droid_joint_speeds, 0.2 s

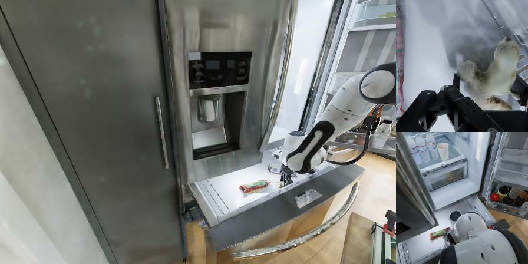R joints -36 35 3 -130 -17 166 -51, 442 -285 76, 0 -6 -100, -55 83 -5, 65. Camera 278 554 768, 65 -62 -43, -70 -72 -2

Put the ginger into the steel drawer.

[0.01, 0.00, -0.01, -0.01, 0.01, 0.02, -0.01, 0.72]
